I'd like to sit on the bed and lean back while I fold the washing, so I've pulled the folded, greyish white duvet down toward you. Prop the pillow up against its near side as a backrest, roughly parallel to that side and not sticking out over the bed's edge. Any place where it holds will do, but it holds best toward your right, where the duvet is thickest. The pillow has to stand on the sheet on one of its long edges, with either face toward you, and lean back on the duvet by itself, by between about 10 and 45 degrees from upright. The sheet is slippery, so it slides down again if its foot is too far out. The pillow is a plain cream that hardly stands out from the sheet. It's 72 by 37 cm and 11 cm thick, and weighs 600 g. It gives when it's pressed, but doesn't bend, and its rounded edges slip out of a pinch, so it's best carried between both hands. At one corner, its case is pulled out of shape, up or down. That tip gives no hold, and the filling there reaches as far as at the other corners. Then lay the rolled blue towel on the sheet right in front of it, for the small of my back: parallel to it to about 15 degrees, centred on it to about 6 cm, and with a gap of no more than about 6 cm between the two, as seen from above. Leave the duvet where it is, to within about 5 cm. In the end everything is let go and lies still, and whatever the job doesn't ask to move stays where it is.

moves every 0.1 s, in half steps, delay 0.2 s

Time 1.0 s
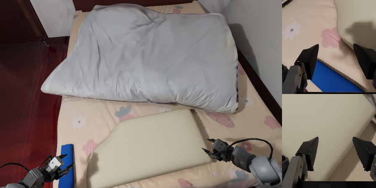C555 R587733334455572553554474580049e631667202 L414733315536569563568527432048e376673178

R541514542496478480491 L490508521498520514491
R526508539498480484500 L493508513497514510500
R515502567500472484486 L489502525498518514486
R521506584500460478487 L489512529496528519486
R523500598502460478480 L484506538496530521481
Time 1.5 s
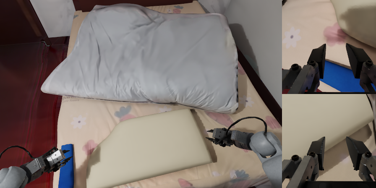C555 R593736344457580542531469590032e634661224 L412735320537575556553533421031e366665192

R528498594502462478486 L483512528494526521488
R522500574500470484488 L486508524498520516490
R518502556499480488494 L490506517497514510500
R516504540499484488491e482476560 L491506513497512508492
R512504535499484490495e489468551 L493502513499510508500
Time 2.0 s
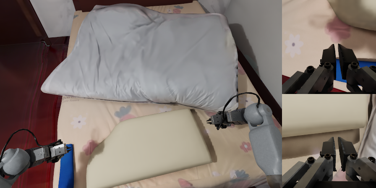C555 R600737365462588527490467594005e623675253 L409737327536582544526536411005e358651211

R510502517499492494500 L494502505498504504500
R502504504 L498502502
hold
hold
hold
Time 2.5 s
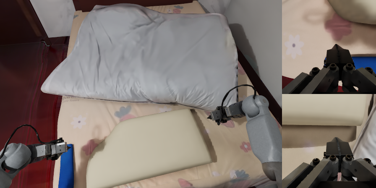C555 R601737369463590525483468593000e621672262 L409738329535584542521536409000e357646217

hold
R501516506 L501516506
R499534510 L503534512
R492562519 L504562518
R490582523e473512531 L505582524
R490592523e468512538 L501594524
R495590525 L498598522
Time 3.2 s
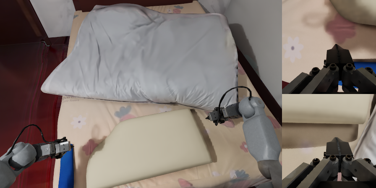C555 R600748373464590525483467593000e617674265 L411747334536583543522538410000e358639230

R488578521 L504584522
R480566516 L512570521
R474538505 L524538518
R465514496 L529516509
R463502494 L533504509
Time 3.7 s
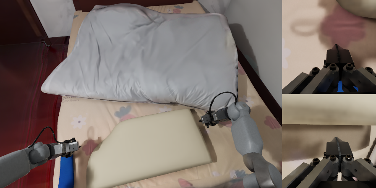C555 R597766377464590525483468593000e611678271 L415766340535584542521536409000e364633254

R461498496 L539502504
R467498495 L534502502
R459498494 L543496503
R461492494502496504500 L541486506504506496500
R463486496505496506500 L541476508508508495500
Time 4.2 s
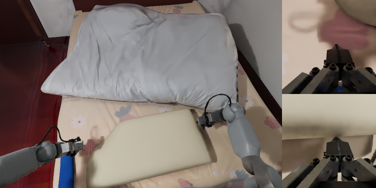C555 R594766376467591525485468594000e612679268 L417768342531585542523537410000e366633259

R464476498509496509500 L541466512510508495500
R464470500511498509500 L540460516512508495500
R466464500513498509500 L543456522513510495500
R466460500515498510500 L543454524514510497500
R472456499517498510500 L545448527516510496500
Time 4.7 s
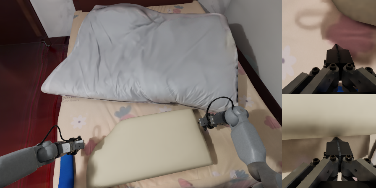C555 R596763374467589530487464592000e616679262 L418764344531583546519542411000e365633258

R474456499517498508500 L547446529518512496500
R475454497517500508500 L550446533520512496500
R477454496519500510500 L552446535518512496500
R479454496519500508500 L556446536518512496500
R483456496517500508500 L557446540520514496500
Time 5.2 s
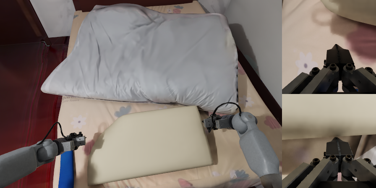C555 R600753373467583546493450586000e624675250 L422755352532577556513555417000e365631257

R484458498517500508500 L561450540518514496500
R488460497519500508500 L563452540518514496500
R488462497519500508500 L563452544518514496500
R488464497517500506500 L565458543515514494500
R492464499517500506500 L569458547516516496500
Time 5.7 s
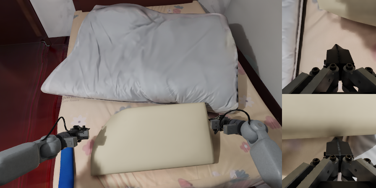C555 R608745373470575560499437578000e630670239 L428745364535568564507566426000e367630260

R494464501517502508500 L572458549518516496500
R496468500515502506500 L574460550515516494500
R498470502515502506500 L576466550513516495500
R500470504515502506500 L578464556513516495500
R503472506513502505500 L582466556513516495500
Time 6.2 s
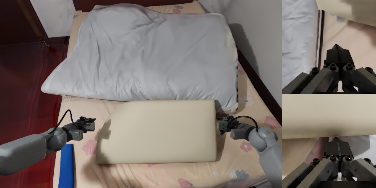C555 R617738373475566571504428569000e634665231 L438738378540560569501576434000e372630269

R503474508511502505500e501504488 L580468556512516495500
R503472510511502507500e499506490 L580468556510516495500
R507476511511502507500 L583468558508516495500
R509478513509502505500 L584472555508516495500
R512480515507500505500 L584476555506516495500
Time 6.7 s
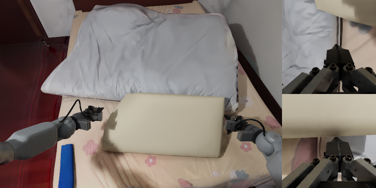C555 R628733374482560578509422562000e635662228 L450733394546553571496581441000e381632281

R512482517507502505500 L582478556504516496500
R510484519507502505500 L580480556504514496500
R508486521507502505500 L578484556504512496500
R512490521505502506500 L578486554502514496500
R512490523503502506500 L578486554502514496500
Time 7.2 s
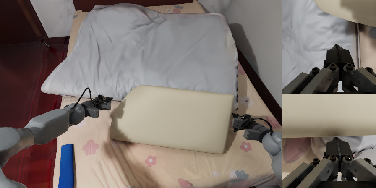C555 R638731376487558581513420559000e635663229 L461730408552551568492583444000e392635291

R507492523502500504500 L572488551502512496500
R504494522502500504500 L567490545500510496500
R496494519 L556492534500508496500
R492494517503498506500 L549490525500508496500
R486496516 L544492515500506496500
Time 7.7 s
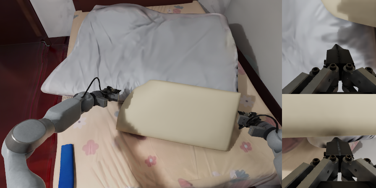C555 R648730380491558581516420558000e633666232 L474730423557551565488583445000e406641300

R485496514 L542492514500506496500
R489500509 L529498505500506496500
R492504505 L514502500
R498504502 L502502498
R508504499 L494500501
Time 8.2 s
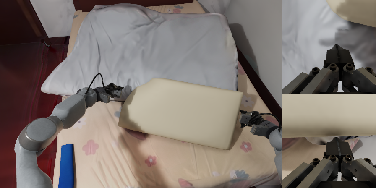C555 R650730381490557582517420558000e632667234 L477730426559551563488583445000e411645303

R514502499 L486500503
R518500496 L480502504
R510500497 L486504501
R502500500 L492504501
Re496510498 L496504498
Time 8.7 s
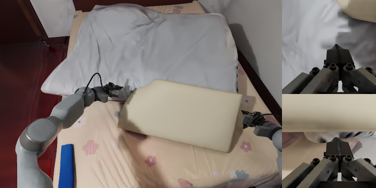C555 R653730380489556582517420557000e632668234 L475729427560550562488583446000e411646303

L498504498
R496502500 L498504498
R498504500 L498504498
hold
hold
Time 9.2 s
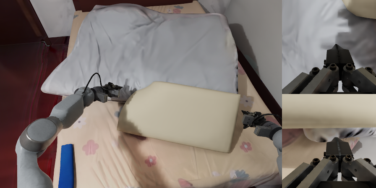C555 R653731380489556582517420558000e632669234 L475730427560550562488583446000e411646302

hold
hold
hold
hold
hold
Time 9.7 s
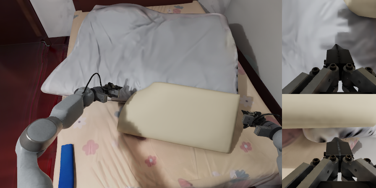C555 R653730381488556582517420557000e632667233 L474730427560550562488583445000e410645302

hold
R498492480 L483490490500500500514
R498482460 L466482480500500500506
R500462424 L437466460500498498507
R497452396 L425458442500496498500
R487454375 L423474418495486492510
R474464366496498496500 L439490398492476485509
R438506368489496495500e457294533 L464516385490472481513
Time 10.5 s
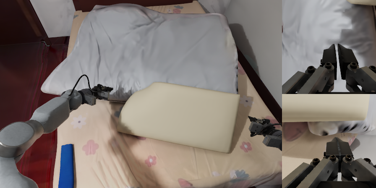C555 R654718361489553584520418554000e636641222 L455722417556549566493583444010e393638291

R410538375490496499500e460378516 L480524389488470479509
R382560416492496503500 L486528391488468479513
R374572451 L479524396490468481509
R364572474 L481528393490468479512
R363574478500496504500 L479528396490466479508
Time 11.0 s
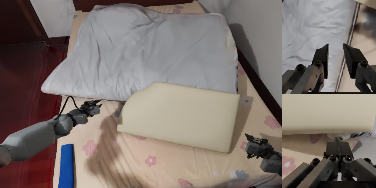C555 R636723339489557582516420557000e632607225 L443727394543547577522577440027e374636273

R365570482 L477532394488466481512
R369570482500498502500 L475528396488466481509
R370566486500496502500 L475528396488466479513
R372564488 L473528396490466479509
R383560492 L471530397490466481512
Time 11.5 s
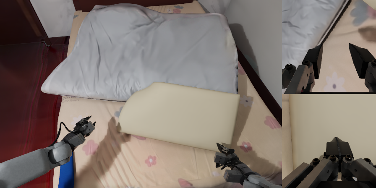C555 R601744333487557581514420558000e637629223 L431735366522549584557564448046e363641253

R389556498500498504500 L471532397488466481508
R398550505 L471528399488466481512
R406548508 L471528399490466481509
R411548510e460624482 L471528399490466479513
R413548511498500502500e452618487 L469530399488466479509
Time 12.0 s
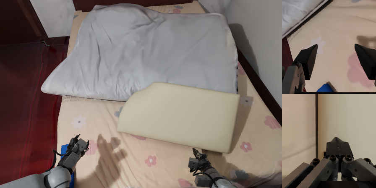C555 R573759333485557581514420558000e634662217 L421742341503554584581548467063e359643239

R439536531 L465528401488464481512e494494464
R463524550 L467528399490464481508e496492466
R492510561 L467524403490466481512
R508504559 L465528401488464481509
R517498561 L466528405490464483512
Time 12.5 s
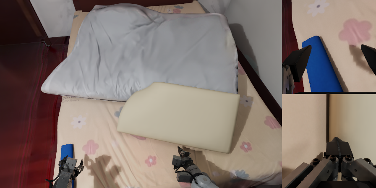C555 R558768340484557580515421559000e625684217 L411749318488562578594532490079e357643228

R515498561e480528518 L468526407490468483508
R521494566e478530518 L474520426491474487508
R528492569 L482516446493480489505
R530490571 L485512457495484490506e506504443
R525492568 L485514455495484492500e507508437
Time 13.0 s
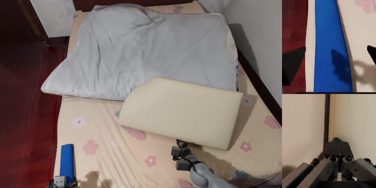C555 R559769353483558579515422560000e621691223 L402755296476570567597518515094e357642215

R521494564 L496504478499492494500
R519494562 L502498496
R516494553 Le498500504
R515494543 Le497500510
R512494537
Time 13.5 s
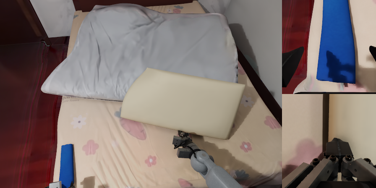C555 R563769367484558580515421560000e617695231 L399757290474572564596514523098e359643204

R512492537
R512492535e487512513
R511492531e487510511
R510490519
R507490507
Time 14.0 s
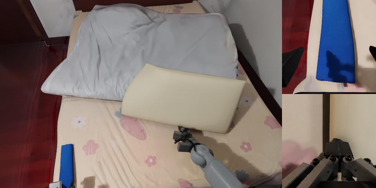C555 R564769375484558580514421560000e614697236 L400757290474573564596514523098e358643205

R504490500
R504490496
R503492490
R502496486
R500498482
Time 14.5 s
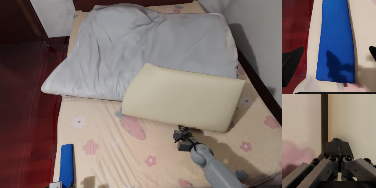C555 R564768374484557580515421559000e614697235 L400757290474573564596514523098e358643205

R500498478
R500498486
R502496496
R504494502
R504496502
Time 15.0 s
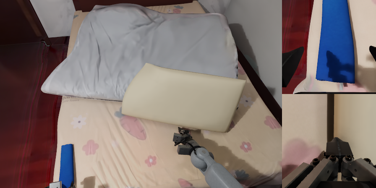C555 R564768371484557580514421559000e615697233 L400757290474573564596514523098e358643205

R504498502
R504498500
hold
hold
hold
hold
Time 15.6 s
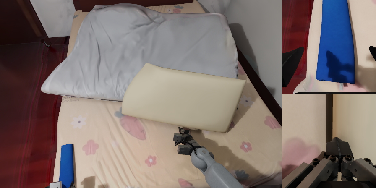C555 R564768371484557581515421559000e616695232 L400757290474573564596514523098e358643208

R502488484 L497518506
R507478467 L493536513
R515454438500498500514 L486552518
R523436415500498500506 L484560520
R551426412502498500514 L484554518
R570428418502498500510 L485548512
R600440441500498498529e557358454 L489538511
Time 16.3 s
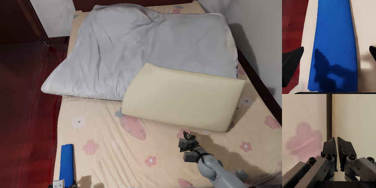C555 R572756354484557581515421559007e627679223 L399769294475573564596513523098e358644235

R612450458500496498523e546342483 L491532511
R627454468502500498537 L492518505500500502460
R631460468500500496526 L494506503500500502460
R625468468497498494536 L496500502500500500460
R627474464495496494525 L498500502500500500479
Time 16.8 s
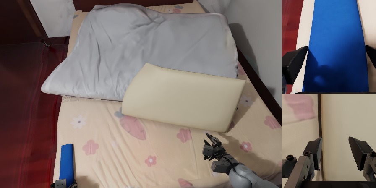C555 R601741344484555582517420557055e637639221 L398775295474573564596514523069e361647247

R613480466496500496528 L498500502500500500484
R602478477498502496517 L496500500500500502484
R565484485500500498515 L498484500500500502484
R547488491500500498508 L500470500
R519494494 L502450502
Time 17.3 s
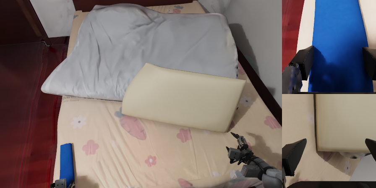C555 R624735338484557581514421559092e633611235 L397775296474573563596515523064e360646245

R508498499 L504440502
L508452503
L509466505
L507482505
L504492504
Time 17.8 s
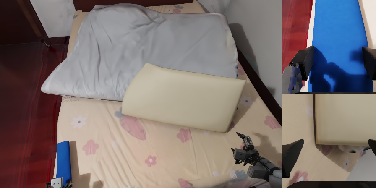C555 R628734337484557580514421559097e632609235 L397765295473573563596516523064e357642226

L502496504e501502488
L502496504
hold
hold
hold
